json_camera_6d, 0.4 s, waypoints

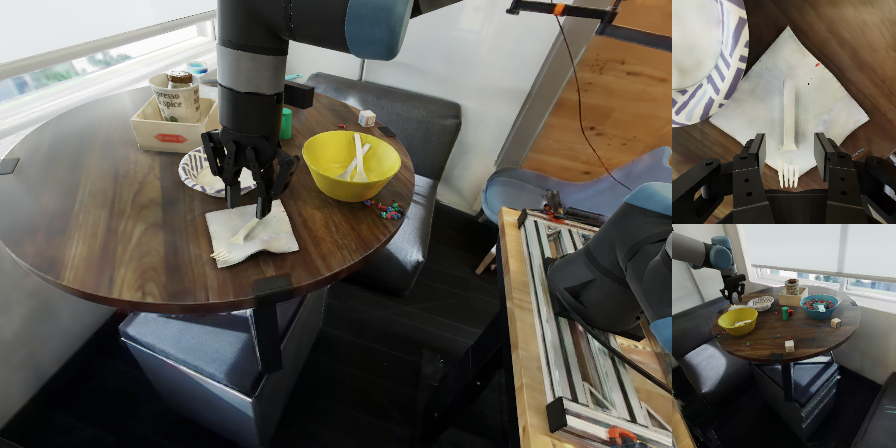R -124 -33 461, -17 83 54, 91 34 -23, 39. Camera 357, 11 -74 -67
{"arm": {"position": [-0.124, -0.033, 0.461], "rotation": [0.367, -0.451, 0.813, 0.914, 0.337, -0.225], "gripper": 0.039}}

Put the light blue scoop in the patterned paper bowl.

{"arm": {"position": [-0.169, -0.162, 0.536], "rotation": [0.584, -0.410, 0.701, 0.796, 0.459, -0.395], "gripper": 0.039}}
